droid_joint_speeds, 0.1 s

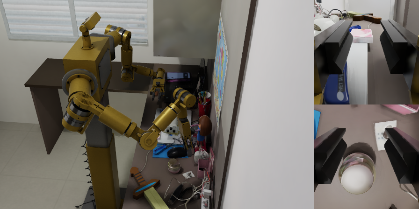R joints -31 67 59 -80 38 116 17, 524 -266 132, 17 0 -99, 35 -93 6, 40. L joints -79 -75 67 -72 78 -101 -68, 296 256 123, 0 -100 -3, -100 0 -1, 29. Camera 485 -1560 1322, -8 82 -56, 100 10 0

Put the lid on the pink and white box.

[0.03, 0.37, -0.34, -0.37, 0.10, 0.25, -0.20, 0.43, 0.00, 0.00, 0.00, 0.00, 0.00, 0.00, 0.00, 0.67]
